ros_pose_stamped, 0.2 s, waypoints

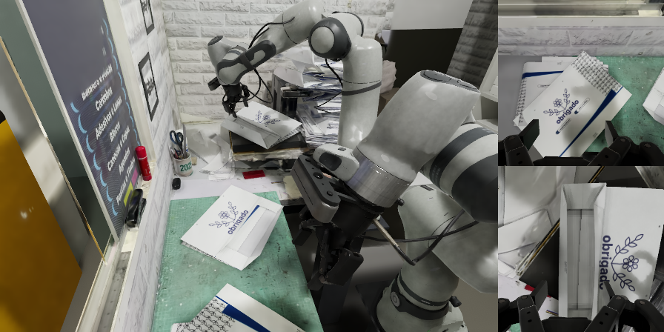R 336 -681 282, -30 -23 -93, -74 -56 38, 77. L 342 274 392, 45 0 -89, -1 -100 -1, 88. Camera 482 582 810, -12 -83 -55, -99 14 0
right_pose: {position: {x: 0.3358, y: -0.6808, z: 0.2819}, orientation: {x: 0.878, y: -0.438, z: -0.084, w: 0.173}}
right_gripper: {position: 0.0772}
left_pose: {position: {x: 0.3417, y: 0.2737, z: 0.3917}, orientation: {x: -0.973, y: 0.005, z: -0.232, w: 0.003}}
left_gripper: {position: 0.0880}

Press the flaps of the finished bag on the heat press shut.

right_pose: {position: {x: 0.3390, y: -0.6905, z: 0.2758}, orientation: {x: 0.873, y: -0.445, z: -0.089, w: 0.177}}
right_gripper: {position: 0.0768}
